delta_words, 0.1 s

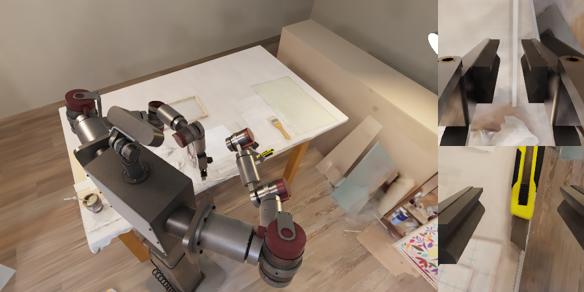R 216 1100 821, 47 77 43, 65 2 -76, 57. L -81 1090 679, 0 100 0, 26 0 -97, 18. Camera 1154, 0 78 62, 100 0 0

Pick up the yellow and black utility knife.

R right 9 down 15 away 9 cw 1 close 9 L right 6 down 21 near 2 tipaway 0 close 16
